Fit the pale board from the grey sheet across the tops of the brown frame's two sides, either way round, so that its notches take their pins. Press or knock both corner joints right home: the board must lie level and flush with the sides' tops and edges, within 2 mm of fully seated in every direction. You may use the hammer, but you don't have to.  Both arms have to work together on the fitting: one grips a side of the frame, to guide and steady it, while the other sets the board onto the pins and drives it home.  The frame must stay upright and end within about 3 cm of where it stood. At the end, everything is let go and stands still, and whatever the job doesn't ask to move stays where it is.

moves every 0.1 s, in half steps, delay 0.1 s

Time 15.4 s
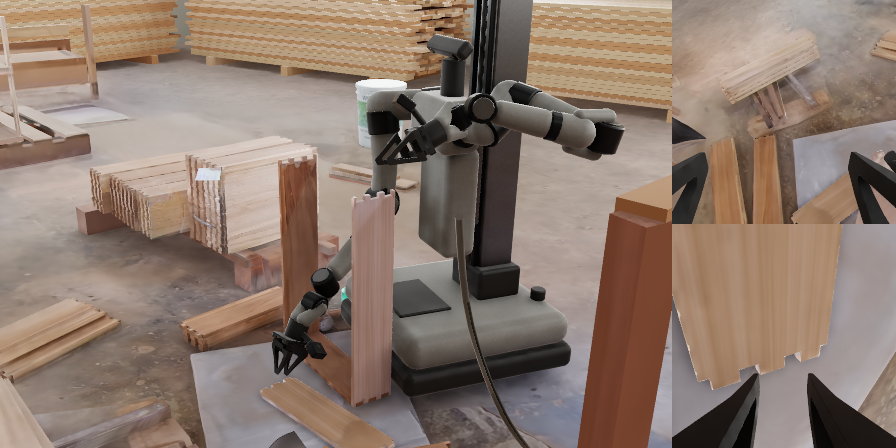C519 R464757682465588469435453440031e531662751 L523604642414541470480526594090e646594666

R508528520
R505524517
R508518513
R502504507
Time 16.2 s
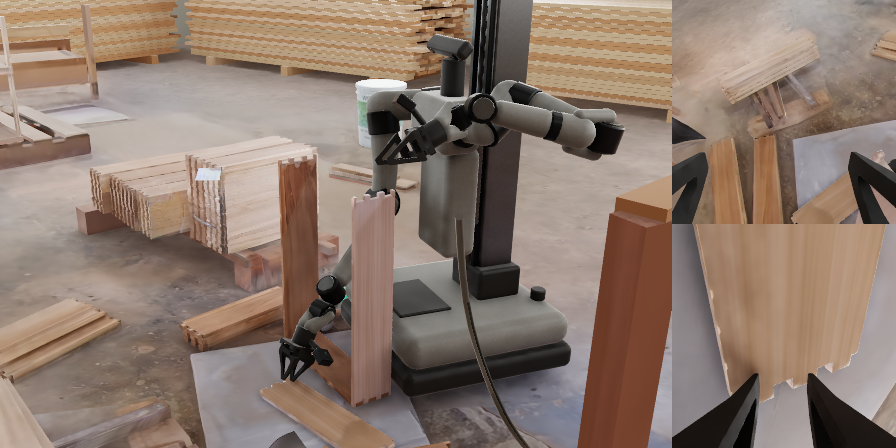C519 R467763685463587468435451442031e531662750 L523604642414541470480526594090e646594666

R527524531505502493500
R527524527507502488500
R528526527511504481500
R534526529513504477500
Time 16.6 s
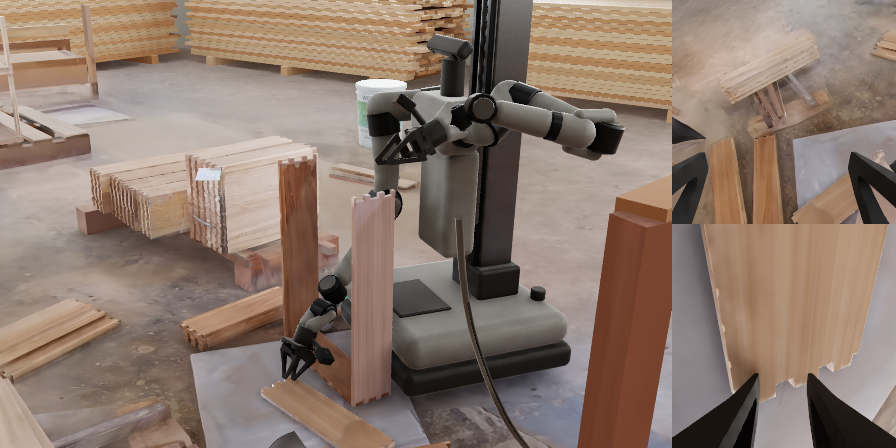C519 R468763687464588469434453441030e533664752 L523604642414541470480526594090e646594666

R538528531511504474500
R540528531511502476500
R540528531508504477500
R539528533508504479500
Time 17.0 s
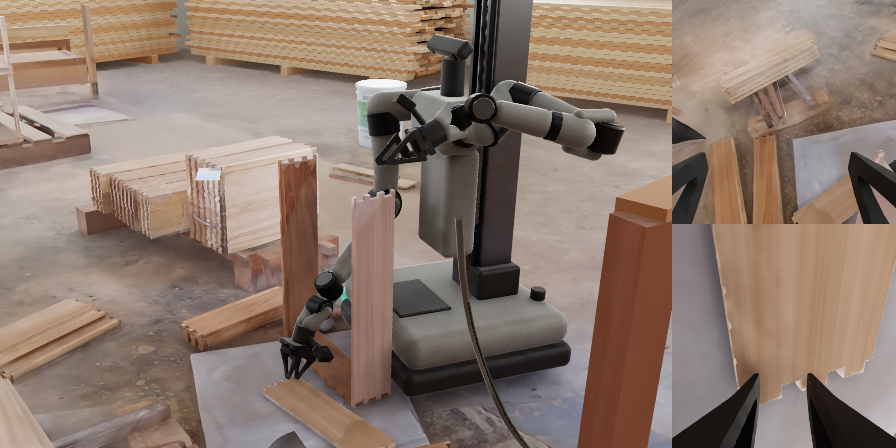C519 R470763688474593474428463440030e533664752 L523604642414541470480526594090e646594666

R522510516505504485500
R504492499506502489500
R499476496502502494500
R494462494
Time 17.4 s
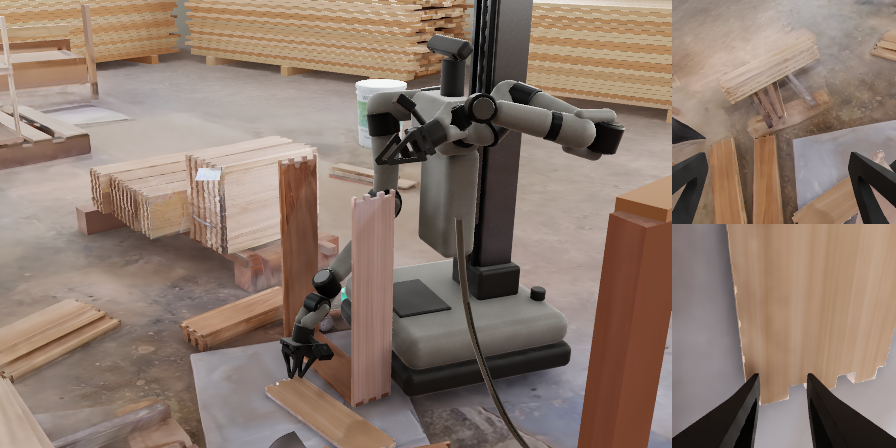C519 R473763689482596477426471440030e533664753 L523604642414541470480526594090e646594666

R485476507507500498500
R486504527517500495500
R490510522514500497500
R486500514507502498500
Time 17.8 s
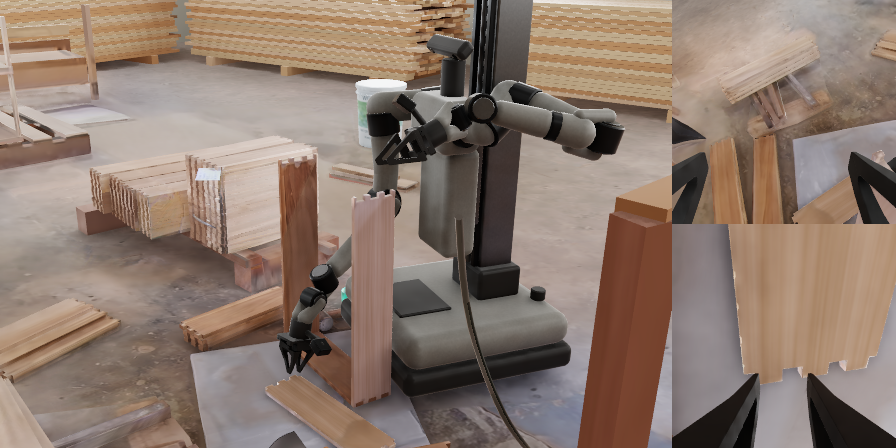C519 R472760690485597482426477437030e532664755 L523604642414541470480526594090e646594666

R486496514503502497500
R490500522506502496500
R492500521504502495500
R492502521504502495500
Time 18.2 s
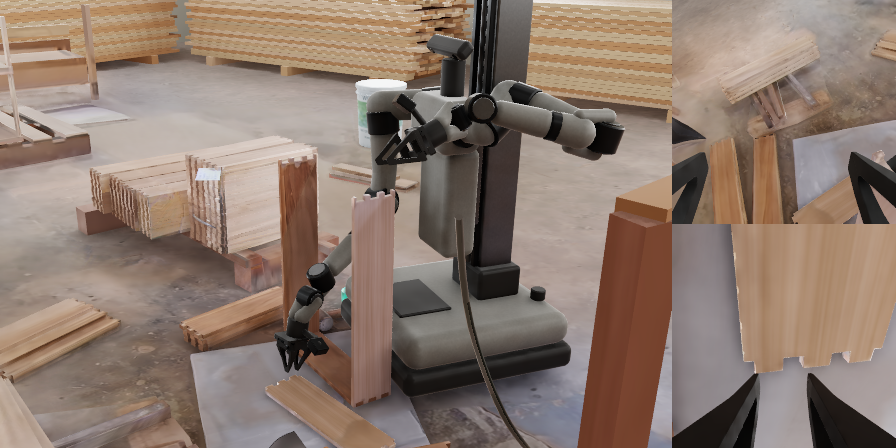C519 R470760692486598485426480436030e531663754 L523604642414541470480526594090e646594666

R492502523504502495500
R489500517
R493500512
R497502509
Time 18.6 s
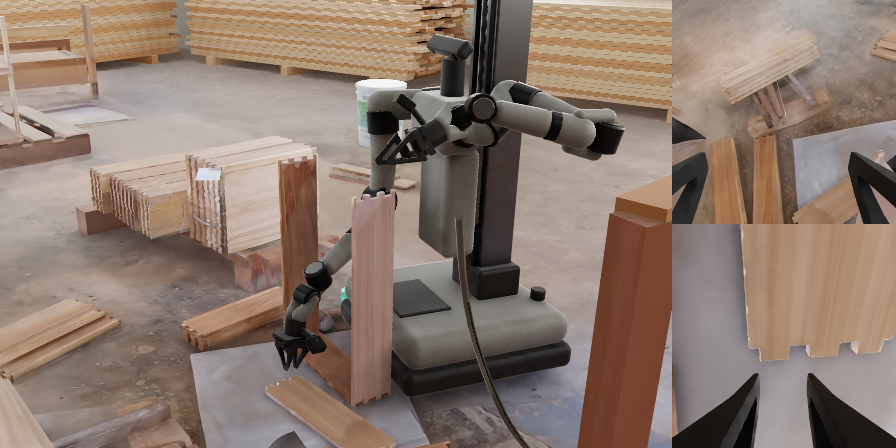C519 R469760694488598487426483435030e530663755 L523604642414541470480526594090e646594666

R498502506
R498500506
R498500506
R498500506
R499500504
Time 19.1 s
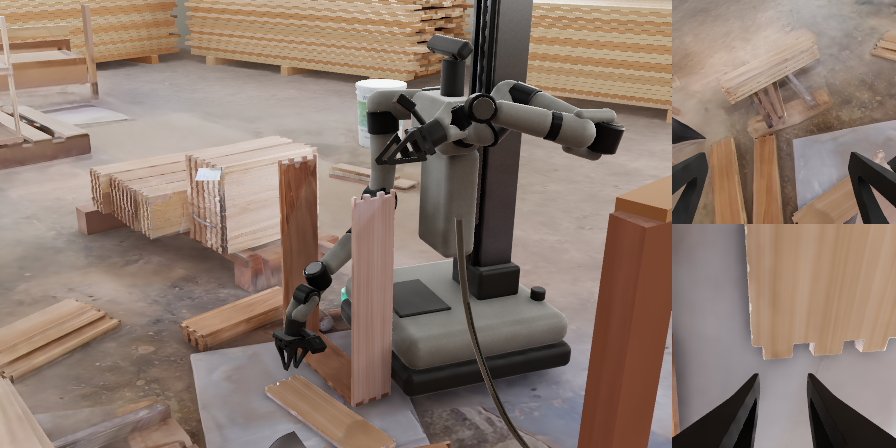C519 R469760695489599487426483435030e530663755 L523604642414541470480526594090e646594666

hold
hold
hold
hold
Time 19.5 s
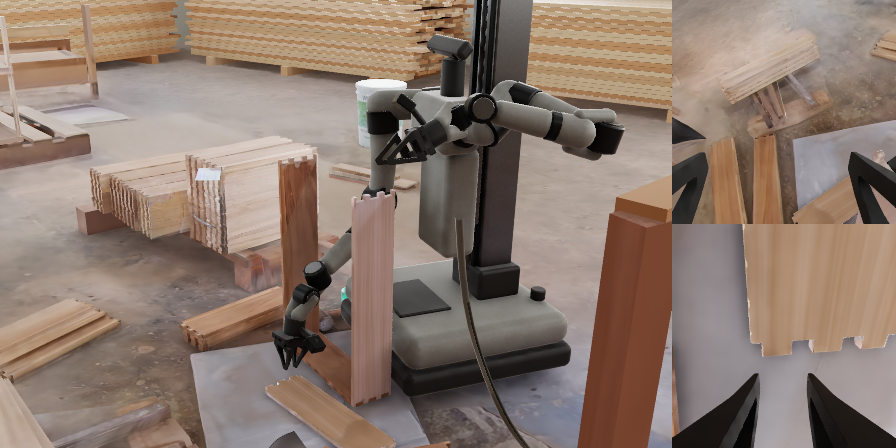C519 R469760695489599487425483436030e530663755 L523604642414541470480526594090e646594666

hold
R501508498
R504514495501502498500
R508514496
R500506487
R495506490
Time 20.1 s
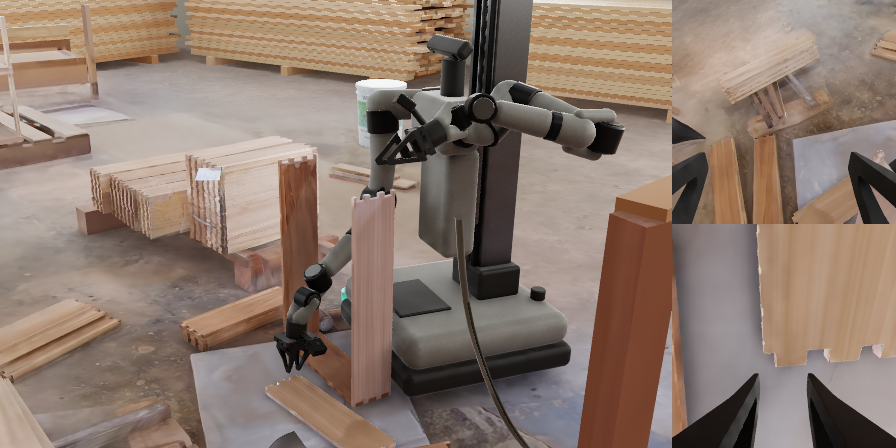C519 R470763696491599488424485437030e529662754 L523604642414541470480526594090e646594666

R498506495
R499506496
R498508495
R498508495
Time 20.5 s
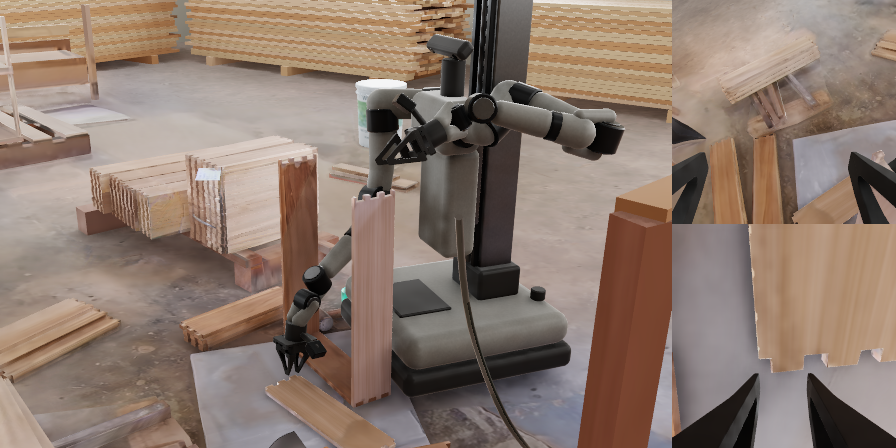C519 R470764696490599488424485437030e527661752 L523604642414541470480526594090e646594666

R499506491
R498504493
R498502493
R500500494
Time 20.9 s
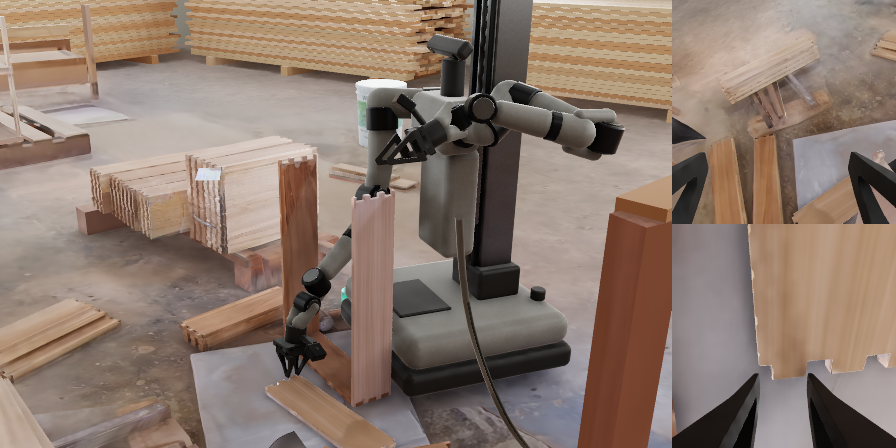C519 R470766696490599488424485437030e526659749 L523604642414541470480526594090e646594666

R500498494
R500498494
R501500496
R501500496
R500498494
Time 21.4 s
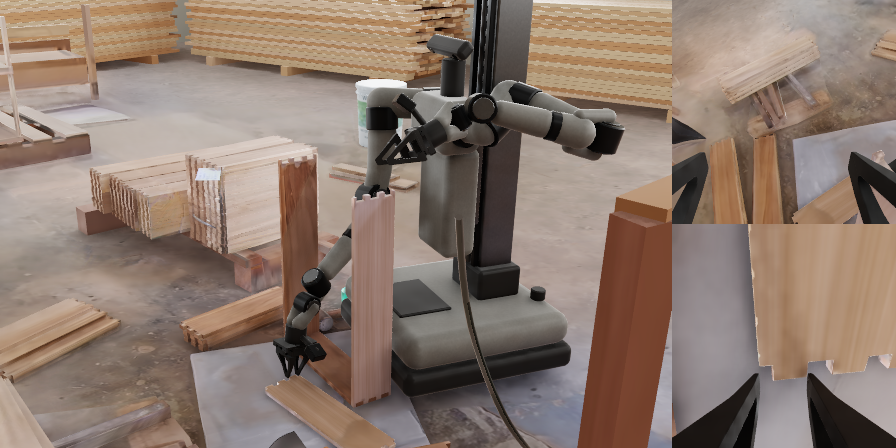C519 R470766696490599488424485437030e525659749 L523604642414541470480526594090e646594666

R499498496
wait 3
R501500498
R499500496
R500500494
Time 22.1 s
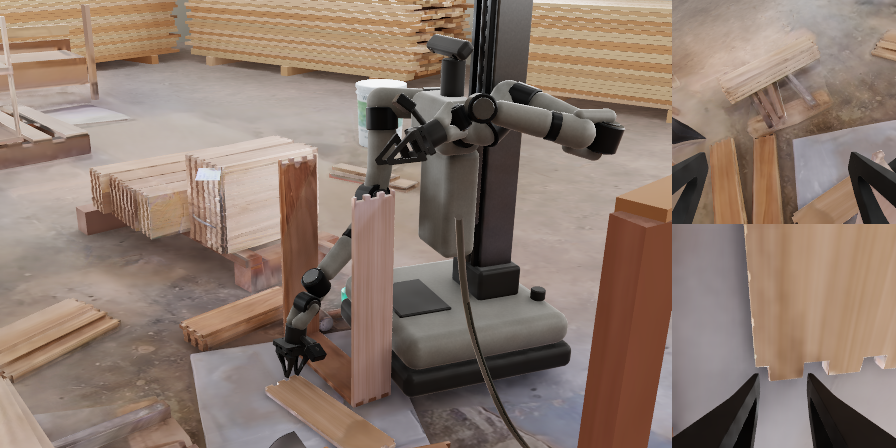C519 R470766695490599488424484437030e525659749 L523604642414541470480526594090e646594666

R500500494
R496500499
R496502501
R497502501
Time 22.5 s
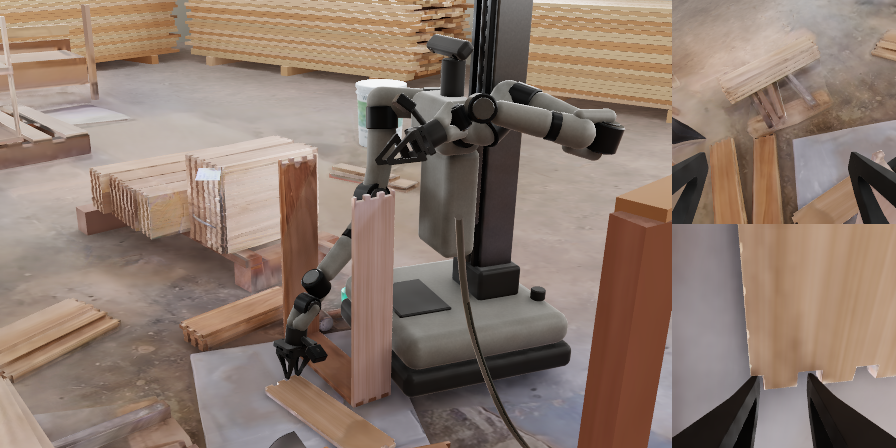C519 R470766693490599488425484436030e524658747 L523604642414541470480526594090e646594666

R499500502
R503502503
R506506506
R506506506
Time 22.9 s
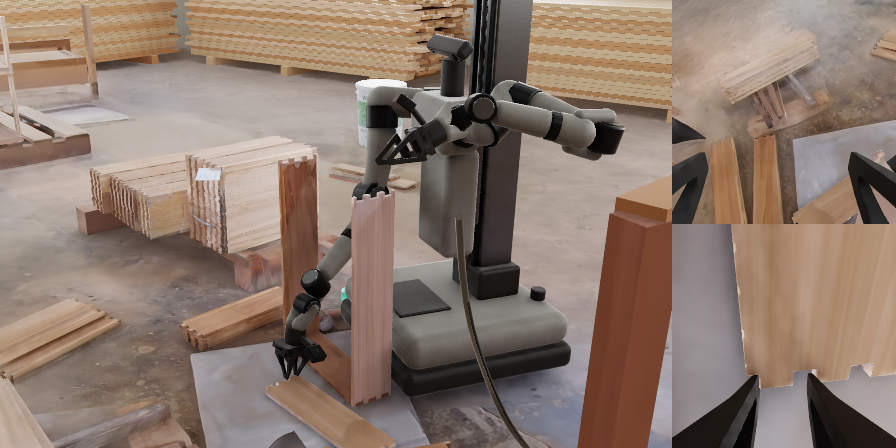C519 R469765692489599487425483436030e524657746 L523604642414541470480526594090e646594666

R507508509
R506506506
R504504506
R504504506500502500470
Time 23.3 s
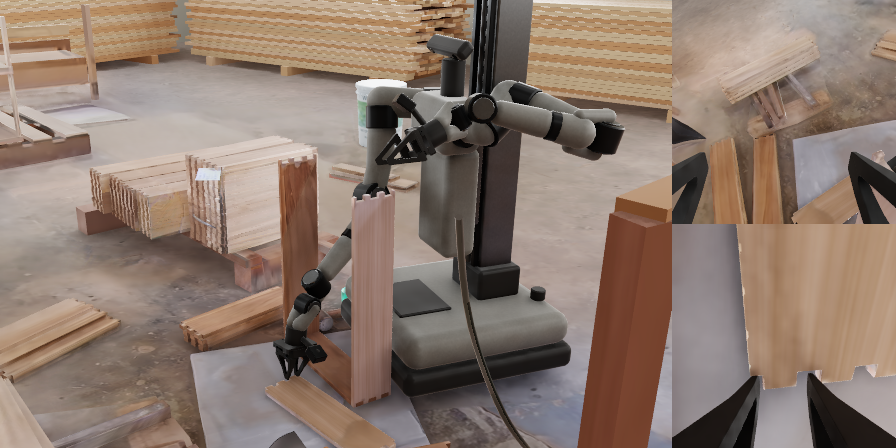C519 R470766693489599488425484436030e524658746 L523604642414541470480526594090e646594666

R504504506501502498470
R504504506501504498481
R501502503500502500481
R501502503500502500481
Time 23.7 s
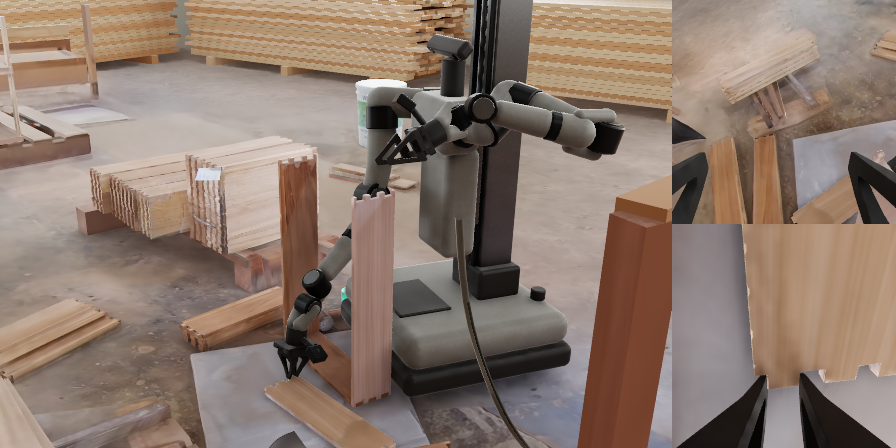C519 R470766693489599487425483436020e524658747 L523604642414541470480526594090e646594666

R503504503
R503504503
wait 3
R501502503500500500514
R501502504500500500506
R501502504500500500505
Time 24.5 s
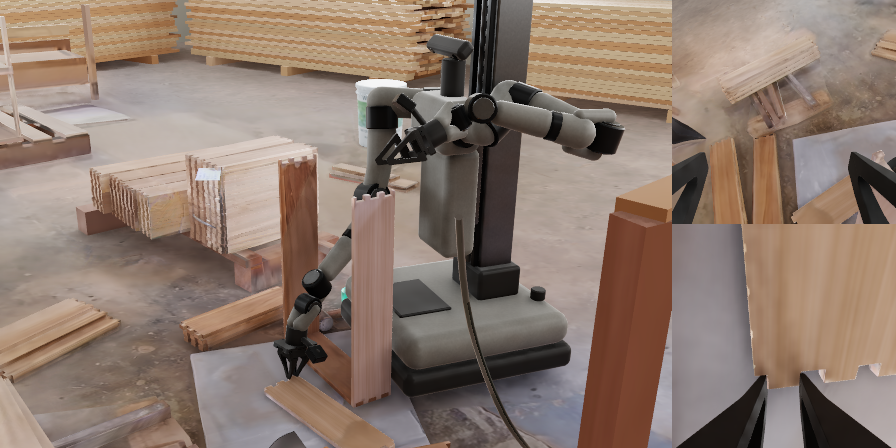C519 R470766693489599487425483436024e524658747 L523604642414541470480526594090e646594666

R497500503
R494498500
R494498500
R496498501
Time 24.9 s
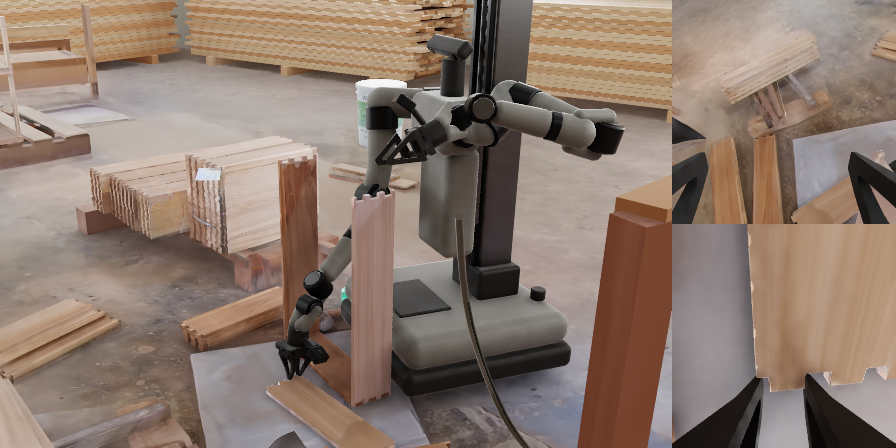C519 R471767694489599488424484437026e525658747 L523604642414541470480526594090e646594666

R496498501
hold
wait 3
R497500501500500500475
R497500501500500500475
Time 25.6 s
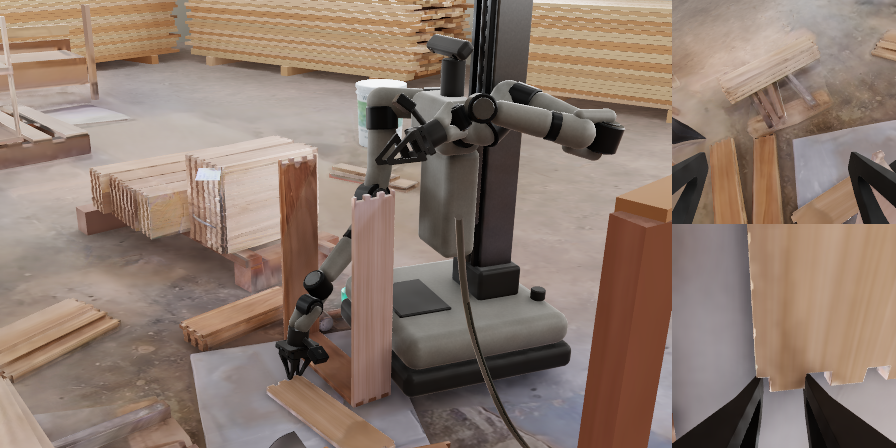C519 R471767694489599488424484437023e525658747 L523604642414541470480526594090e646594666

R496498499500498500480
R496498501500498500480
R498500499500500500480
hold
